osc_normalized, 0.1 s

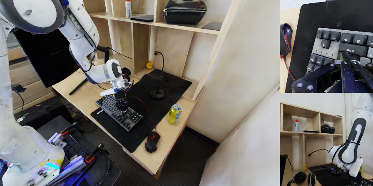R 412 -114 46, -38 -52 -76, -9 84 -53, 0. Camera 94 -467 628, 61 44 -65, 58 -81 -1

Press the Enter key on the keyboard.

[-0.004, 0.004, 0.109, -0.002, -0.003, 0.000, 0.09]
